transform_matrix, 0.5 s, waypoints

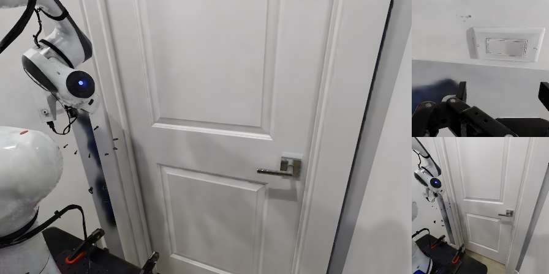R 444 430 504, 40 88 -27, 11 24 96, 84. Camera -93 -414 690, 83 40 -39, 42 -91 -3
matrix: -0.909 0.110 0.402 0.444 0.417 0.245 0.876 0.430 -0.002 0.963 -0.268 0.504; gripper: 0.084

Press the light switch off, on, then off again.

matrix: -0.910 0.114 0.399 0.442 0.415 0.243 0.877 0.430 0.003 0.963 -0.268 0.504
